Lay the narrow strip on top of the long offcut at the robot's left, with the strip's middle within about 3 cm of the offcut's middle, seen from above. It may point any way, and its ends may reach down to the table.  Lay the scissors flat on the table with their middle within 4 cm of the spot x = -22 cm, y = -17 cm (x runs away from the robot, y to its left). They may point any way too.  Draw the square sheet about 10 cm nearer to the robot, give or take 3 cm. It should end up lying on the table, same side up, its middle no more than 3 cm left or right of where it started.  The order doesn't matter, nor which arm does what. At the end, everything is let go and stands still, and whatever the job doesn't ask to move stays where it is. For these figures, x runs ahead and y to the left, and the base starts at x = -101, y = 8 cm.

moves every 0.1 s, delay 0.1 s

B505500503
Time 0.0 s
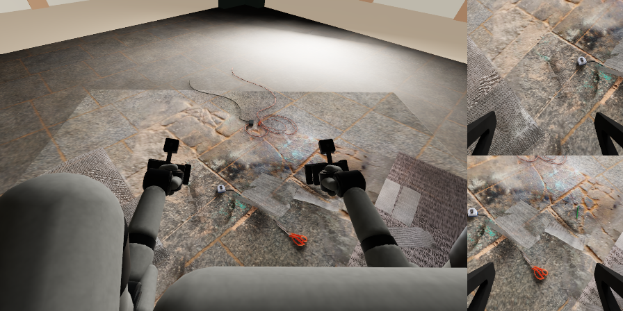C546 R583659386508565575599483504089e577607268 L450660384490567574598518497089e459607268

R501497502 L502499501 B510500501
R501497502 L502499501 B515500501
R501497502 L502499501 B518500500
R500497502 L502499501 B519500500
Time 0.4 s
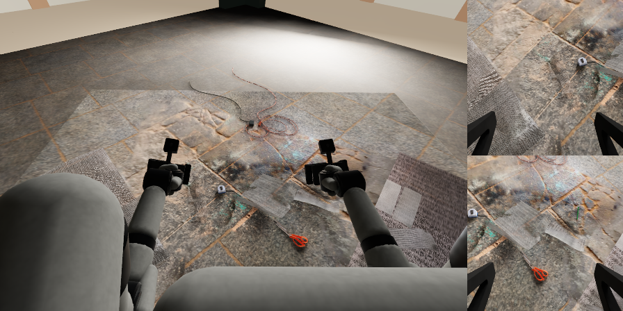C546 R583659386508565575599483504089e577607268 L450660384490567574598518497089e459607267

R500497502 L502499501 B519501500
R501497501 B519501500
R501498501 B519501500
B519501500
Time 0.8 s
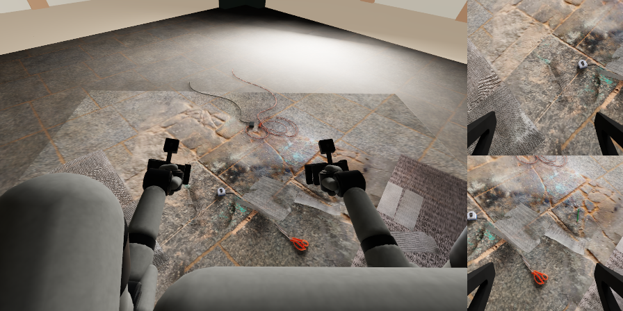C546 R583659386508565575599483504089e577607268 L450660384490567574598518497089e459607267

B519501500
B519501500
B519501500
B519501500
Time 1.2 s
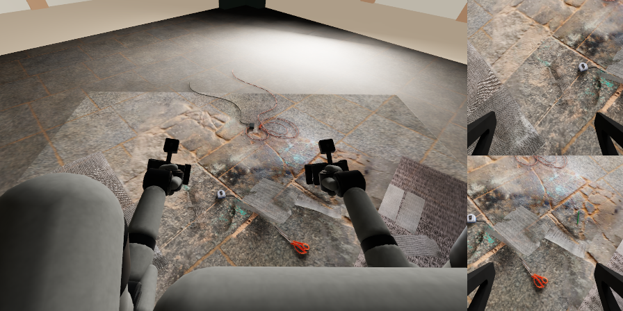C546 R583659386508565575599483504089e577607268 L450660384490567574598518497089e459607267

B519501500
B519501500
B519501500
B519501500
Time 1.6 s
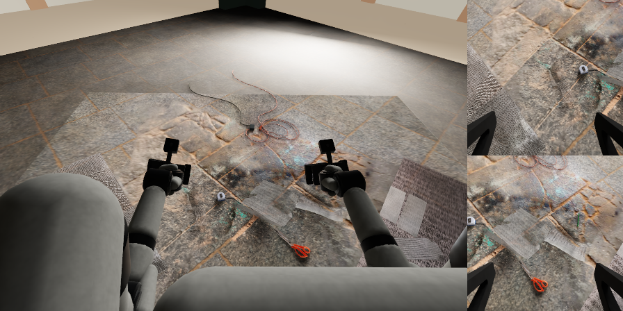C546 R583659386508565575599483504089e577607268 L450660384490567574598518497089e459607267

B519501500
B519501500
B519501500
B519501500
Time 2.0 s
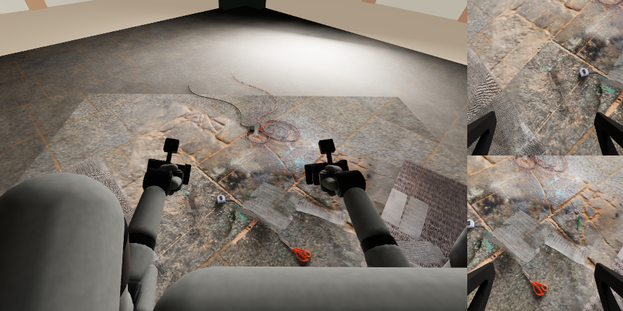C546 R583659386508565575599483504089e577607268 L450660384490567574598518497089e459607267

B519501500
B519501500
B519501500
B519501500
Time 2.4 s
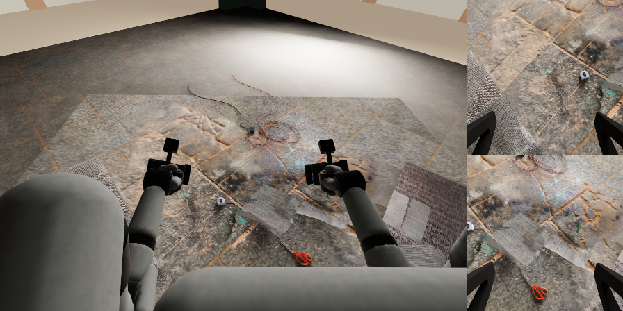C546 R583659386508565575599483504089e577607268 L450660384490567574598518497089e459607267

B519501500
B519501500
B519501500
B519501500
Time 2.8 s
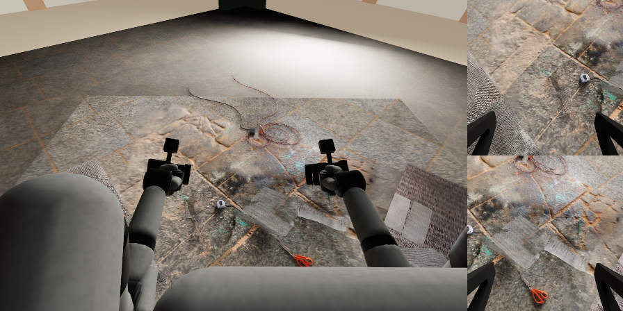C546 R583659386508566575599483504089e577607268 L450660384490567574598518497089e459607267

B519501500
B519501500
B519501500
B519501500
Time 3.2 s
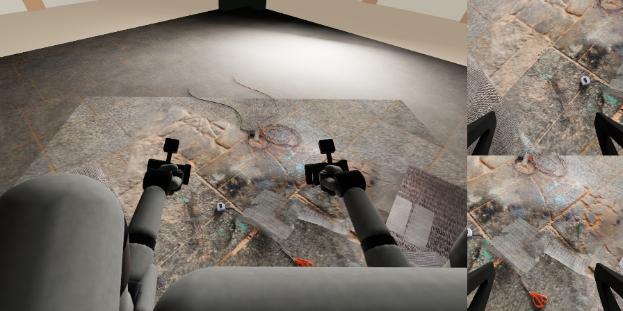C546 R583659386508566575599483504089e577607268 L450660384490567574598518497089e459607267

B519501500
B519501500
B519501500
B519501500
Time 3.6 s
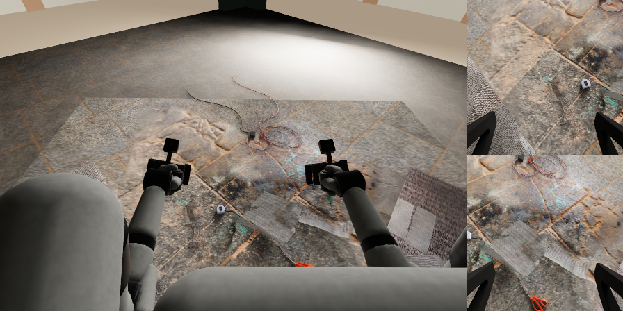C546 R583659386508566575599483504089e577607268 L450660384490567574598518497089e459607267

B519501500
B519501500
B519501500
B519501500
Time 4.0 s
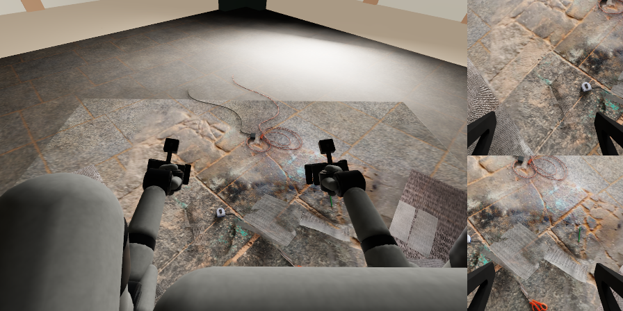C546 R583659386508566575599483504089e577607268 L450660384490567574598518497089e459607267

B519501500
B519501500
B519501500
B519501500
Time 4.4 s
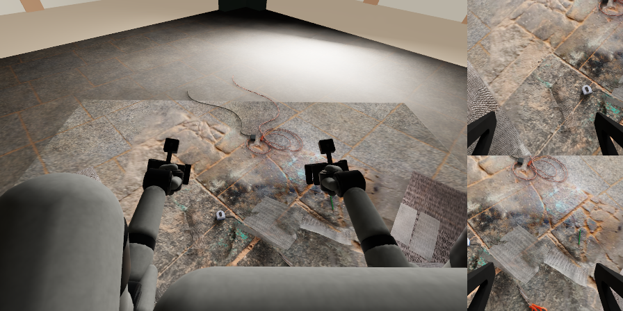C546 R583659386508566575599483504089e577607268 L450660384490567574598518497089e459607267

B519501500
B519501500
B519501500
B519501500
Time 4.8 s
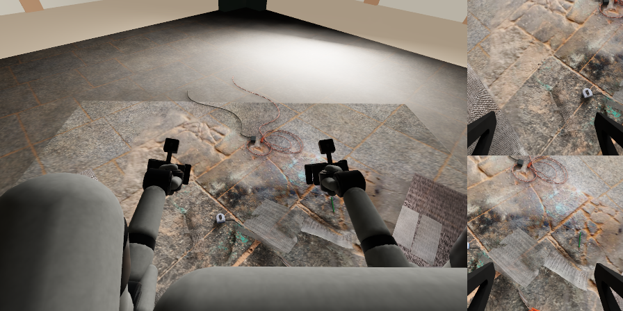C546 R583659386508566575599483504089e577607268 L450660384490567574598518497089e459607267

B519501500
B519501500
B519501500
B519501500
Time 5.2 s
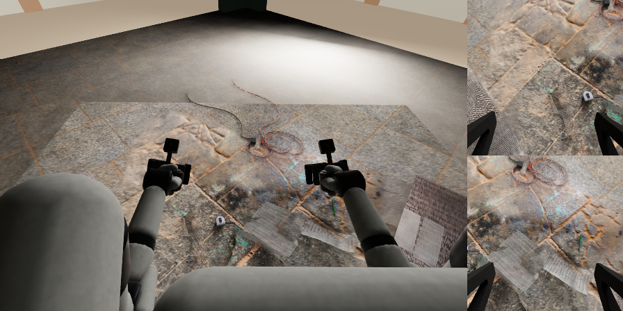C546 R583659386508566575599483504089e577607268 L450660384490567574598518497089e459607267

B519501500
B519501500
B519501500
B519501500
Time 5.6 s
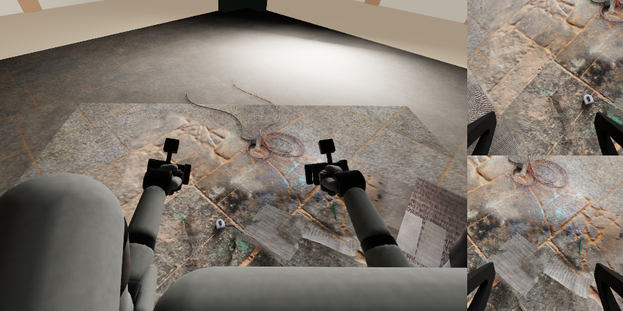C546 R583659386508566575599483504089e577607268 L450660384490567574598518497089e459607267

B519501500
B519501500
B519501500
B519501500
